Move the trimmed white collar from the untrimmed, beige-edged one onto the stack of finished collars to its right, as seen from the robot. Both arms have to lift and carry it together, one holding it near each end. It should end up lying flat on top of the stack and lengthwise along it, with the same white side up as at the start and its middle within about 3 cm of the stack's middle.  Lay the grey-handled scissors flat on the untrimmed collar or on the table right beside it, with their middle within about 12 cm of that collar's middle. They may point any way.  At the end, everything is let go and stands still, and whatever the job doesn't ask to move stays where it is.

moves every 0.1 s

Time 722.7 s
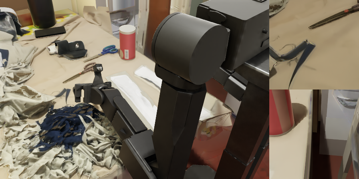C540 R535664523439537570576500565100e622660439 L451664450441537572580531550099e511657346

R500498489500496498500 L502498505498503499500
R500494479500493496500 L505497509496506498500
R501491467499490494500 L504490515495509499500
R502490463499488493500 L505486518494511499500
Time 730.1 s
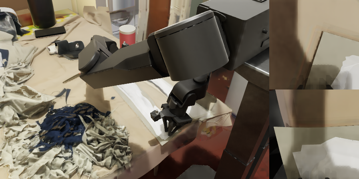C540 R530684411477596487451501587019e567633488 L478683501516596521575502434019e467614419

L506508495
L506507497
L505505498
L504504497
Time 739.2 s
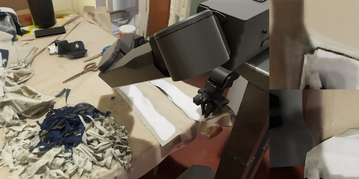C540 R566684432480597485440500580008e613625506 L506683511515596522582500443008e480619427

R502497498
R502497498
R502497498
R502497497
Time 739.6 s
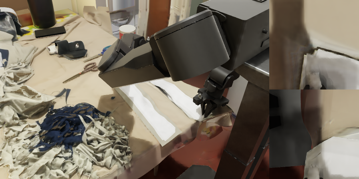C540 R566684432480597485440500580008e614624506 L506683511515596522582500443008e480619427

R502498497
R501498497
R501499498
R500499498
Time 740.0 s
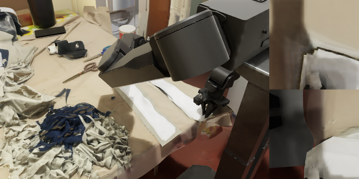C540 R567684432480597484440500580008e614625506 L506683511515596522582500443008e480619427

R500499499
hold
hold
hold
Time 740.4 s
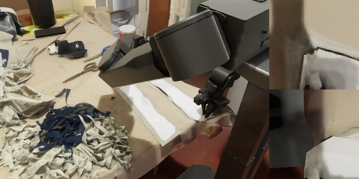C540 R567683432480597484440501580008e614625506 L506683511515596522582500443008e480619427

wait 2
R500500500500500500514 L499500499500500500514
R500500500500500500512 L499500499500500500512
R500500500500499500509 L500500500500500500509
hold
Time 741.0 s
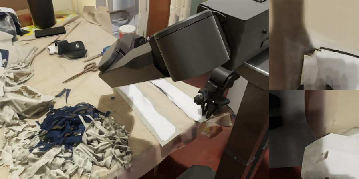C540 R567683432480597484440501580019e614625506 L506683511515596522582500443018e480619427

hold
hold
R499479501 L500487500
R499457501 L500475500
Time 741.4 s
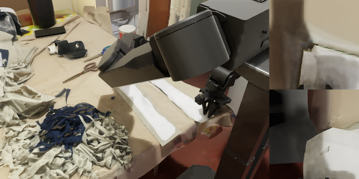C540 R569680431482597485440502580019e614624506 L506683510514597519582500443018e479619426

R495442499499500503526 L488467499504496498505
R492440501499500504526 L473463499508492497505
R494462499499499504515 L462474495509491497508
R493483499499499504500 L463486493508491497506
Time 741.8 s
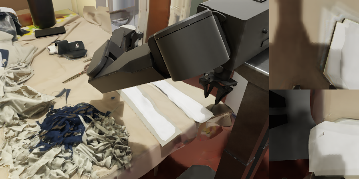C540 R569662432480597484440501580044e613622509 L494673508512595528588503452025e471619419

R496498501 L468492492507491497500
R496500502 L472495491507491497507
R496500502 L469497490507491497507
R496500502e488495505 L467497490507491497500
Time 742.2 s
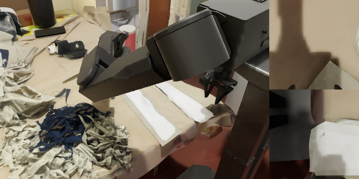C540 R568662432480597484441501581044e613621509 L481672505511592538593503465033e465621410

R496500501e487495505 L466496490507491498507
R497499500 L466496490507491498507
L467496490507491497500
L466496490506490497507
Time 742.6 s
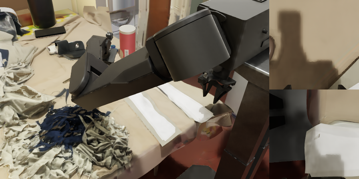C540 R567662432479597485440500580044e610620510 L466671502507588547597504478040e461621401

L466496490506490498506
L466497490507490498500
L467498489506490497507
L469499489505491497507
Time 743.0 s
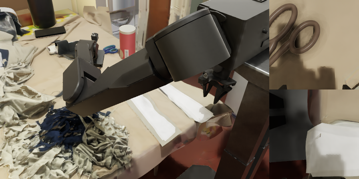C540 R567662432480597484440500580044e610620510 L454670499503584555599504490047e459621395

L474499492504493498500
L478501492503493498500
L484502493502495498500
L487502494502496497500
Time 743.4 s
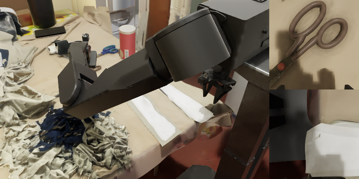C540 R567662432479597485440500580044e610620510 L445669497499581559600503498050e457621392

L488501495502496497500
L489501495502496498500
L490501495502497498500
L491502494501497498500
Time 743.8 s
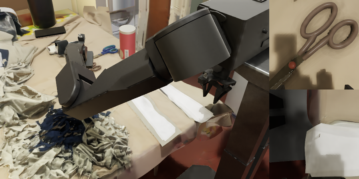C540 R567662432479597485440500580044e610620510 L442669496497579561600502501050e457621391

L491502494501496498500
L491501495502497498500
L494501496501498498500
L496502495
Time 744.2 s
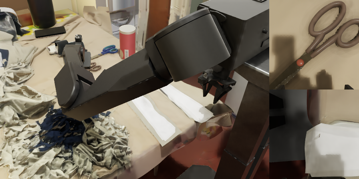C540 R567662432479597485440500580044e610620510 L440669496496578562600502504050e456621390

L498501497
L498500497
L498500497
L498500497
L498501498e503505498
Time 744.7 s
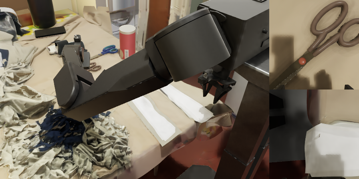C540 R567662432479597485440500580044e610620510 L439669495497578562600501504050e456621390

hold
L502501501
L503500502
L504500502
L503500502
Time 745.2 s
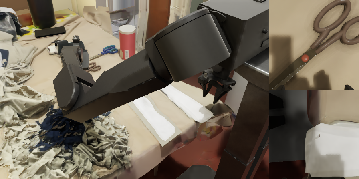C540 R567662432479597485440500580044e610620510 L438669494497578562600500505050e457622389

L503500502
L502500501
hold
hold
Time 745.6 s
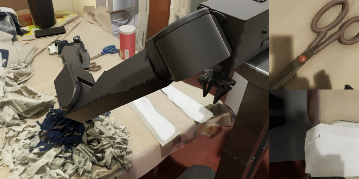C540 R567662432479597485440500580044e610620510 L439669495497578562600500505050e457622390

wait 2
L500503512500501500505
L500507522500503500505
L499509530
L495506530500502501500
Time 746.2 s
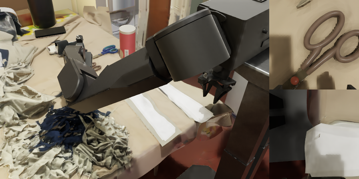C540 R567662432479597485440500580044e610620510 L440672503500577564600499501054e459620398

L494514518
L492522506497499501500
L493521499497499501500
L494516499
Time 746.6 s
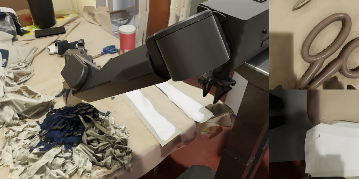C540 R567662432479597485440500580044e610620510 L440679506501578563600499500054e461618406

L495508502
L495505503
L495504502
L495503501
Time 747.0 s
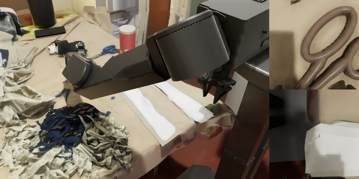C540 R567662432479597485440500580044e610620510 L440684506501578563600499500054e462617408

L495504501
L496502501
L497504500
L497506500
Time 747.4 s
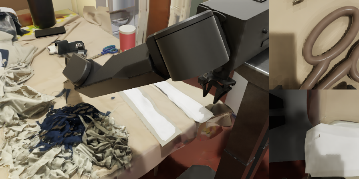C540 R567662432479597485440500580044e610620510 L439684507500577564600499500054e463617410

L497505499
L498505498
L499503498
L499503498
L499503498
L499503498
L499503498
L499503499
L501502496498500501496
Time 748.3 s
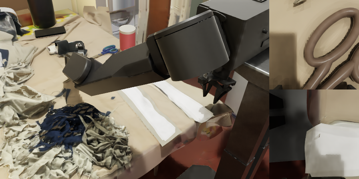C540 R567662432479597485440500580044e610620510 L439685508500577563600500500054e463616411

L502501494
L504501494
L504502492501501499493
L504502491500500499493
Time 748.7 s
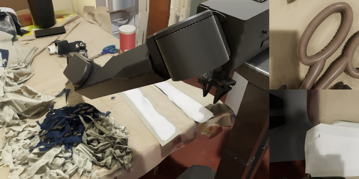C540 R567662432479597485440500580044e610620510 L441685507499578562600501499046e463618409

L502502491500500499488
L501502492500500499492
L498502493500499499461
L496502494500499499465
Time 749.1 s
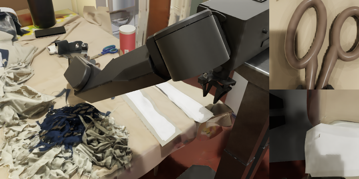C540 R567662432479597485440500580044e610620510 L443685506501578562600501498018e462619407

L494502494500498500480
L494501495500498500485
L494502494500499500485
L495502495500499499485
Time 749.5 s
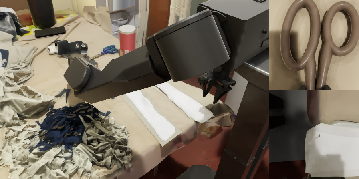C540 R567662432479597485440500580044e610620510 L443685506500578562600501498016e462619406

L495502496
L498501498
L498501498
L498501498
L499501498
L499501499
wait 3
L499489499
L499478499
